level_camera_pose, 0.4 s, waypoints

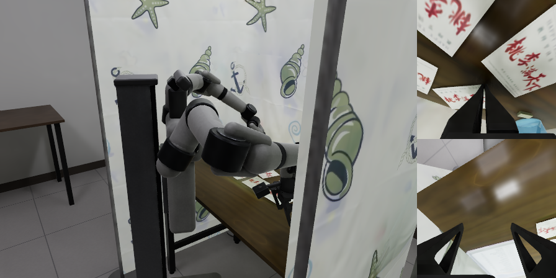R 242 536 782, -1 100 -2, -14 1 99, 89. L 263 603 1372, 9 99 5, -93 6 37, 3. Base. Camera 616, 0 34 94, 100 0 0
R561634446499600498486501599089 L566651593509599505407506537003 B500500500

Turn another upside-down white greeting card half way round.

R561634446499600498486502599089 L568651590507600507401506508002
